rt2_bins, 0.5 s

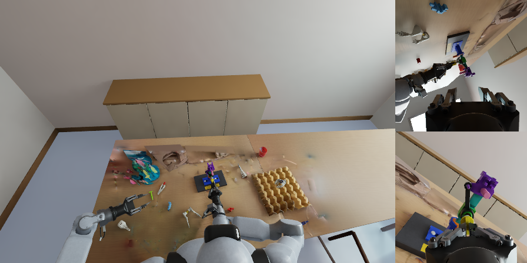R 517 -45 117, 98 5 -18, 15 -81 57, 6. L 349 327 295, 50 -80 -33, 85 39 34, 42. Camera -54 53 1290, 66 -1 -75, -4 -100 -2

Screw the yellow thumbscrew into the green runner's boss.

0 126 127 130 127 131 129 255 128 128 128 128 128 128 133
